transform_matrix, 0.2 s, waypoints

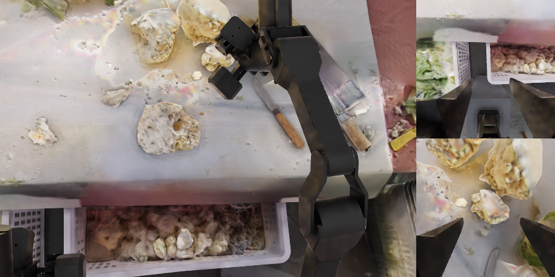R 556 -137 81, 42 24 -87, 74 -65 17, 85. L 152 234 114, 26 0 -97, 1 -100 0, 56. Camera 204 31 779, 23 -15 -96, -5 -99 14
right matrix: 0.527 0.739 0.420 0.556 0.720 -0.651 0.242 -0.137 0.452 0.175 -0.875 0.081; gripper: 0.085
left matrix: 0.967 0.012 0.255 0.152 0.011 -1.000 0.003 0.234 0.255 0.000 -0.967 0.114; gripper: 0.056

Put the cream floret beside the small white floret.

right matrix: 0.525 0.738 0.424 0.556 0.719 -0.651 0.244 -0.137 0.456 0.177 -0.872 0.082; gripper: 0.086
left matrix: 0.967 0.013 0.255 0.152 0.012 -1.000 0.004 0.234 0.255 -0.001 -0.967 0.114
